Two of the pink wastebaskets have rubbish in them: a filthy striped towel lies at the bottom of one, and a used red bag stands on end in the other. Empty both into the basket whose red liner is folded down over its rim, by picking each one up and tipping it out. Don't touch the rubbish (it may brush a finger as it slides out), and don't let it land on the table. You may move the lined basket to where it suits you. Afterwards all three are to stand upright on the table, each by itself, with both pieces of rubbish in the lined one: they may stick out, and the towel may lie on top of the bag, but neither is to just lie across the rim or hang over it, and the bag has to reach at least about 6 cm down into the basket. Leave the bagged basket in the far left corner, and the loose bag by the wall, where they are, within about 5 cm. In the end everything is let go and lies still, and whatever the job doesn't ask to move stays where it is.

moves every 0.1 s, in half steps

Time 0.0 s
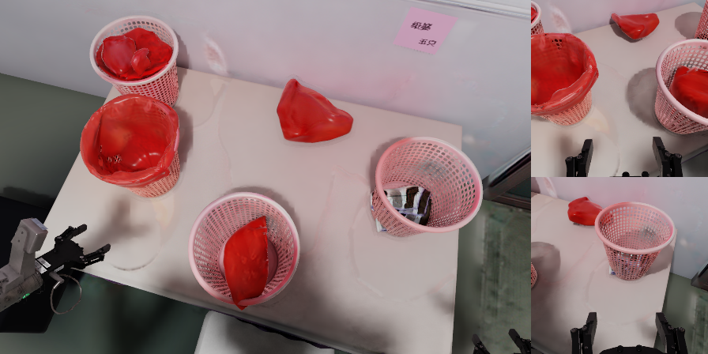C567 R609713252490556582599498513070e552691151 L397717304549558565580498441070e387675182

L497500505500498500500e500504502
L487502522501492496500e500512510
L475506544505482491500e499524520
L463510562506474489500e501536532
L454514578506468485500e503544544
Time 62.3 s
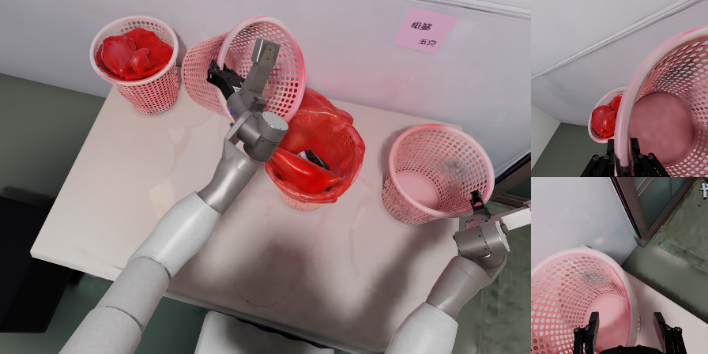C567 R637740330549569553540535416065e555700232 L461685400460530586582554520018e442683282

L384578496478472447490e496518485
L387582489480470449490e496518486
L392584482482470450490e496516486
L397584476484472452490e496518485
L402584471485472454490e496516485
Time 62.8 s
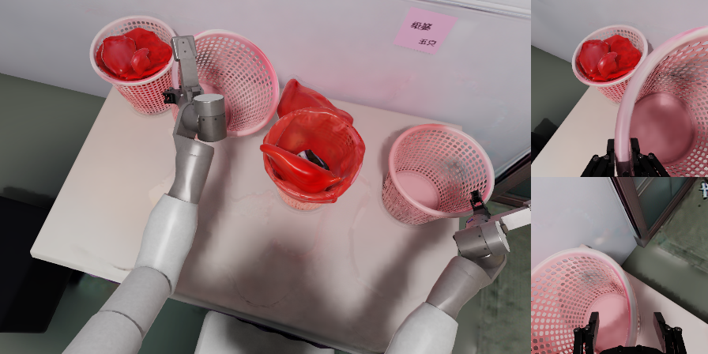C567 R637740330549569553540535416065e555700232 L433706396459561568591520536018e441688278

L412582467487472455490e496514486
L421578464490474459490e496514486
L429572462490476465490e496514486
L440568463491478467490e496512488
L450558465493480471490e498510488
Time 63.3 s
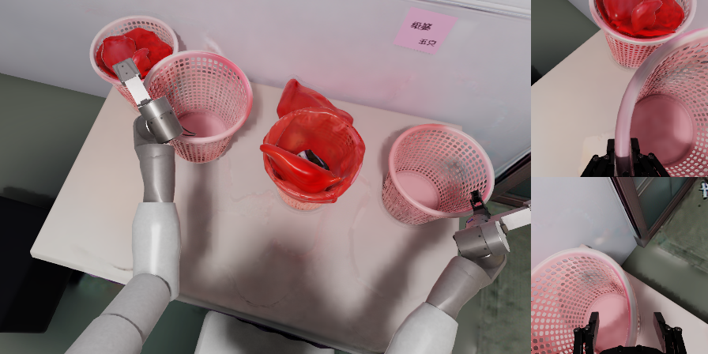C567 R637740330549569553540535416065e555700232 L415724387468579553584497555018e440691276

L459548468496482476490e498510490
L470540474497486480490e498508490
L479530481498490486490e499506494
L488516490500494490490e499504496
L500506498501498494490e500502498
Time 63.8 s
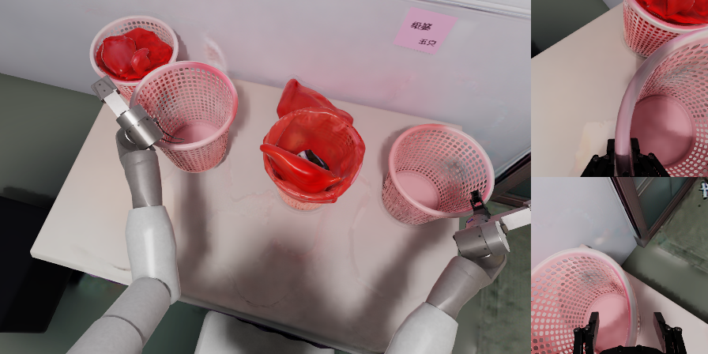C567 R637740330549569553540535416065e555700232 L408732381473584548577489563018e439692274

L505500503
L505500503
L505500503
L505500503
hold
hold
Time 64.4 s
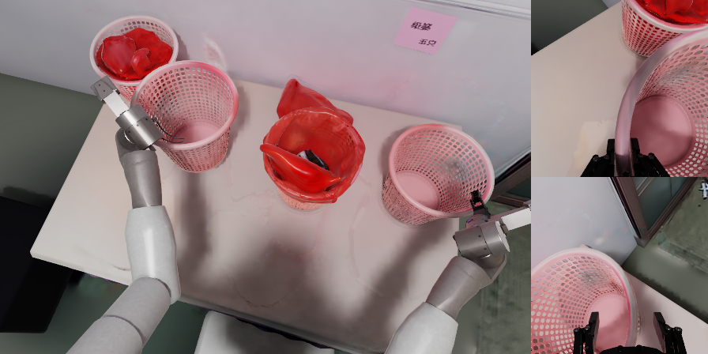C567 R637740330549569553540535416065e555700232 L408732382474584548577488563018e439692274

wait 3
L500512498
L500522498
L501532494
L501532494e475514486
L499532492e471516484
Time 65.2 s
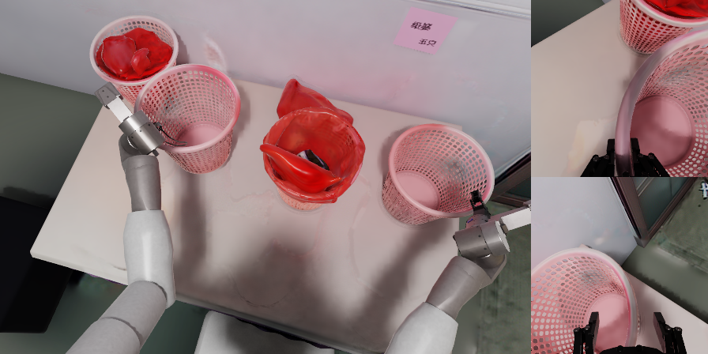C567 R637740330549569553540535416065e555700232 L409738381475584549577486563018e437694272

L493530491
L497532492
L501532496500502502490
L499532494
L499530492
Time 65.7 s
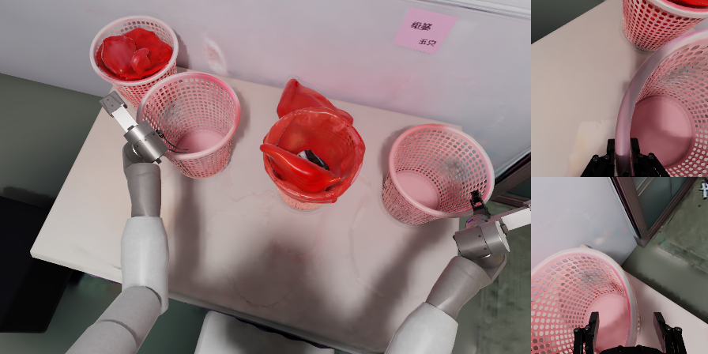C567 R637740330549569553540535416065e555700232 L409745380474583549577487562018e433696270

L499528494e480508491
L499526494e478506491
L495522493
L497520494
L499518496
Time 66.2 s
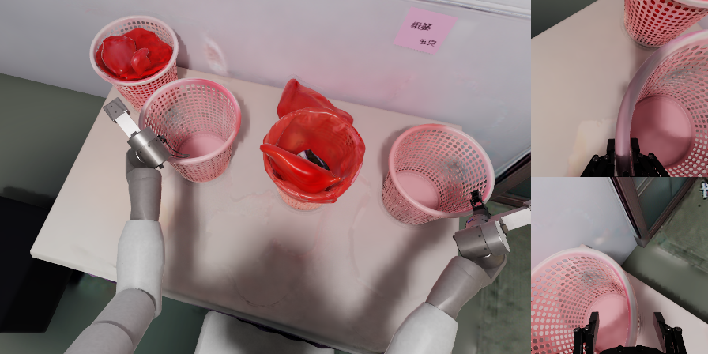C567 R637740330549569553540535416065e555700232 L409750380474583549577487562018e431697268

L499516496
L499516496500500502490
L499514496
L497514496
L498512498e485502496
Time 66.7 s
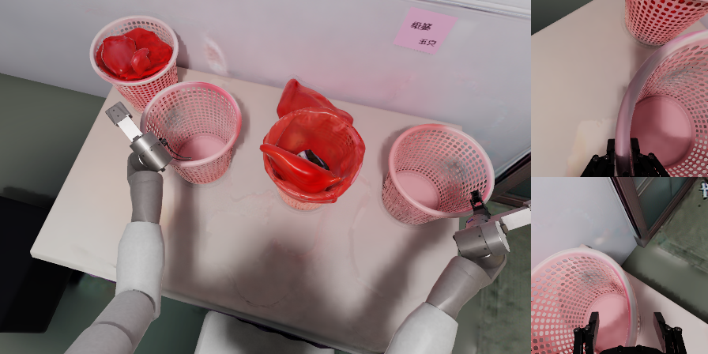C567 R637740330549569553540535416065e555700232 L409753379474583550577487562018e430698268

L497510496e485502496
L497510494
L499512496
L500512498
L500510498
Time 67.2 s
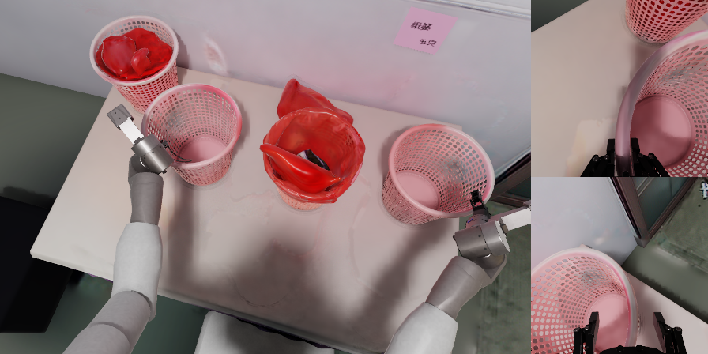C567 R637740330549569553540535416065e555700232 L409756379474583549577487562018e428698267

L497508496
L497510496
L497510496
L500510498
L500510498
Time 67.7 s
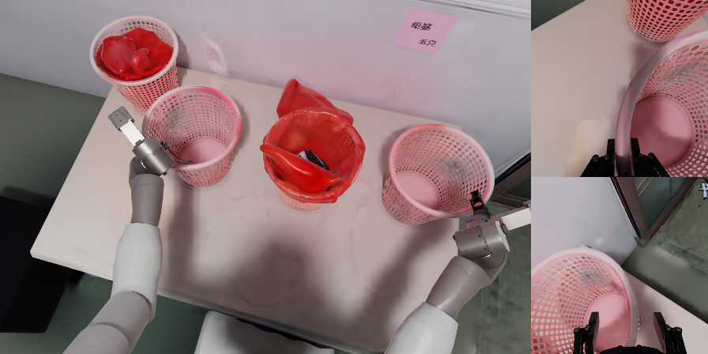C567 R637740330549569553540535416065e555700232 L409758379474583549577487562018e428698267

L500506498e489502496
L498502498e490502498
L495502497
L497502496
L499502496
L499502496
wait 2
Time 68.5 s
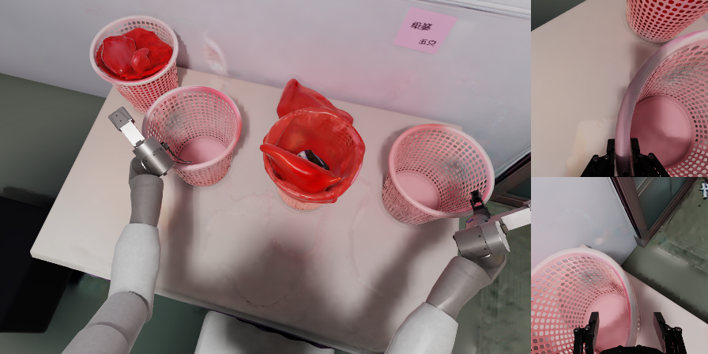C567 R637740330549569553540535416065e555700232 L409758379473583550577488562018e427698267

L500502498500500500535
L500502498500500500535
L500500500502500500528
L500498502502500500509
hold
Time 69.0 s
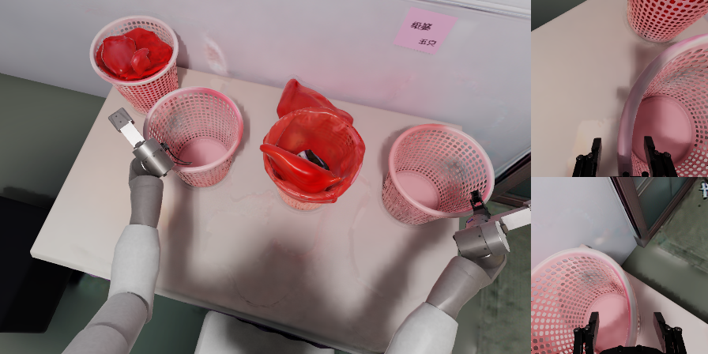C567 R637740330549569553540535416065e555700232 L409758378473583550577488562050e427699267

hold
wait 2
L506456487500498500514
L514410474500498500514
L520386475502500498509
L516388471
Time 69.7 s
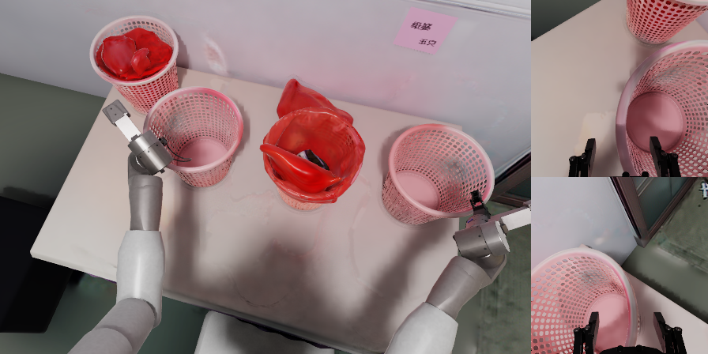C567 R637740330549569553540535416065e555700232 L411744374473583548577489562064e430700264

L508432485
L504476497
hold
hold
hold
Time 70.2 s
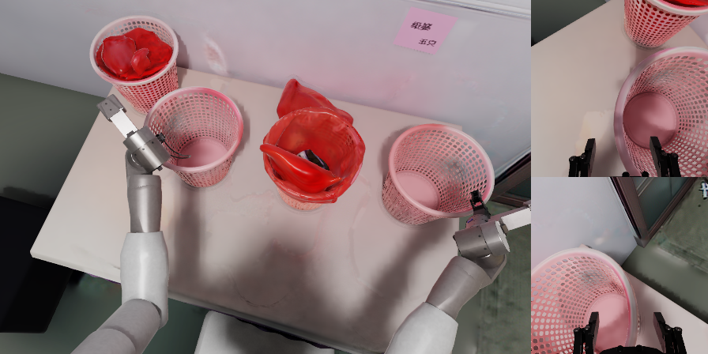C567 R637740330549569553540535416065e555700232 L412735372473583549577487562064e433700264

hold
hold
hold
hold
hold
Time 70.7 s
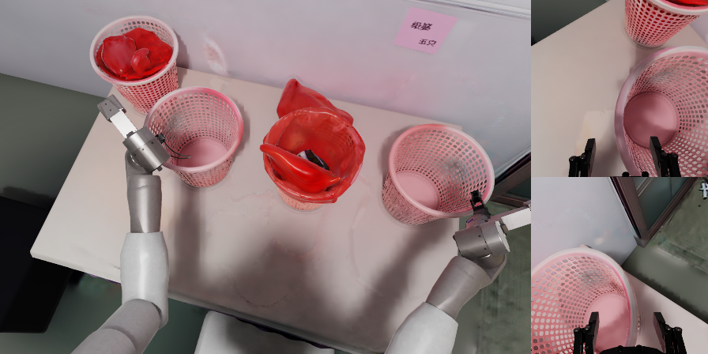C567 R637740330549569553540535416065e555700232 L412736372473583549577487563064e433700264

hold
hold
hold
hold
hold
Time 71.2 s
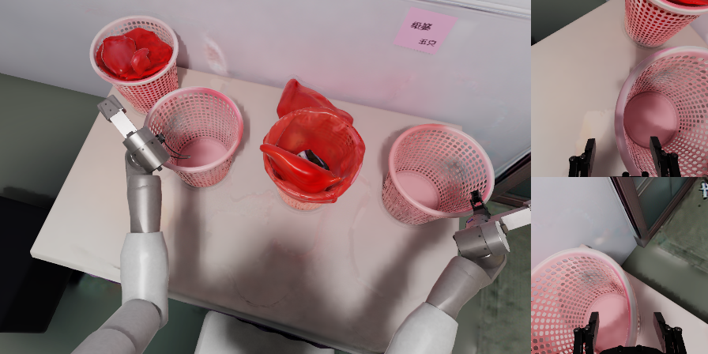C567 R637740330549569553540535416065e555700232 L412736372473583549577487563064e433700264

done
